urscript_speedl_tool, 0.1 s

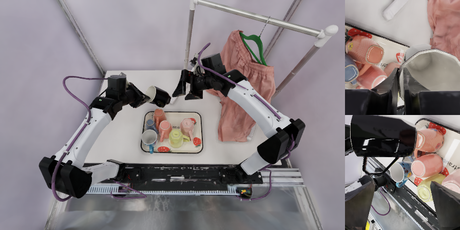R 23 565 422, -74 60 31, 67 68 28, 83. L -143 608 440, 36 62 69, 68 -68 26, 6. Camera 856, -2 87 49, 100 3 0

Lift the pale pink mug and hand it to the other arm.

speedl(in_tool([-0.075, 0.067, 0.032, -0.67, -0.29, -0.33]), a=5) # right
rq_move(0) # right
speedl(in_tool([0.026, -0.016, -0.001, 0.62, 0.14, 0.37]), a=5) # left
rq_move(255) # left
